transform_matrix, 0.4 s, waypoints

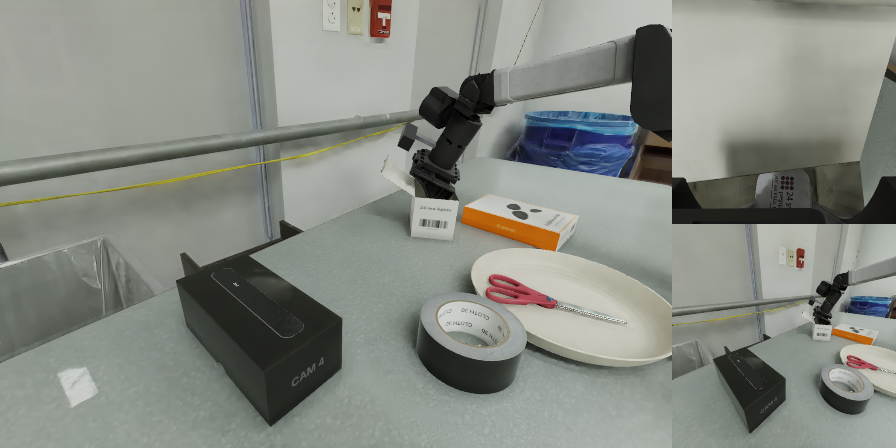R 564 -109 49, 43 5 -90, 42 -89 15, 48. Camera 280 565 317, 59 -69 -42, -76 -65 0
matrix: 0.798 0.421 0.430 0.564 0.445 -0.894 0.049 -0.109 0.405 0.153 -0.901 0.049; gripper: 0.048

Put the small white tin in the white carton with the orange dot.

matrix: 0.802 0.415 0.431 0.566 0.437 -0.898 0.050 -0.104 0.408 0.148 -0.901 0.042; gripper: 0.026
